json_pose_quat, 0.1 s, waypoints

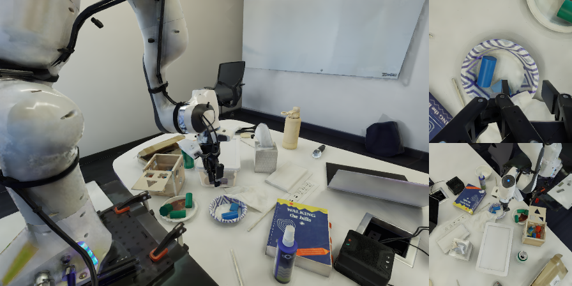R 451 12 143, -4 -14 -99, 29 95 -14, 42. Camera -3 -463 626, 63 64 -44, 71 -71 -3
{"arm": {"position": [0.451, 0.012, 0.143], "rotation": [0.011, -0.147, -0.986, 0.072], "gripper": 0.042}}

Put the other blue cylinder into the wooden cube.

{"arm": {"position": [0.459, -0.047, 0.105], "rotation": [0.027, -0.268, -0.959, 0.084]}}
